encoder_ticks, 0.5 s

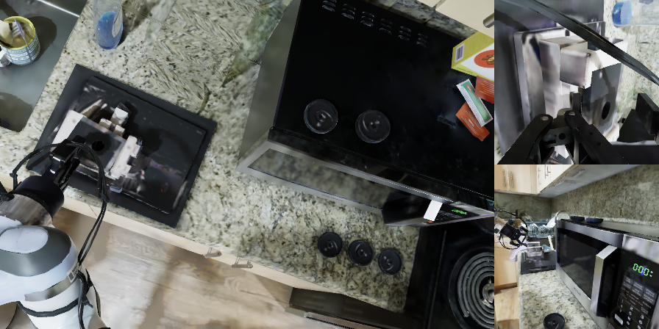R joints 30 28 7 -103 -81 129 -149, 671 311 116, 74 -36 -56, 50 -25 83, 57. Camera 452 208 1006, 21 -25 -95, -5 -97 24
2384,2369,2130,871,1121,3518,356,57

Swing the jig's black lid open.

2387,2378,2129,881,1123,3512,350,57
